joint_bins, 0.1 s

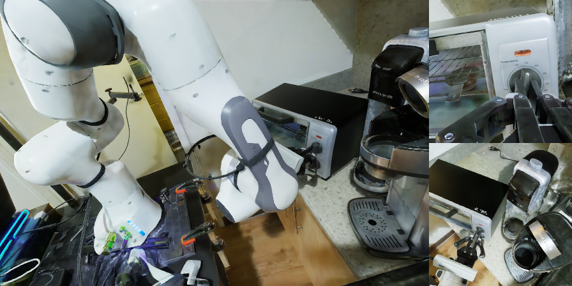R joints -38 35 14 -138 132 108 9, 584 -58 141, 93 35 -12, 33 -93 -17, 11. Camera 273 -509 588, 6 84 -54, 93 -25 -28

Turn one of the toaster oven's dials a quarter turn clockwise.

126 129 130 128 128 128 148 1
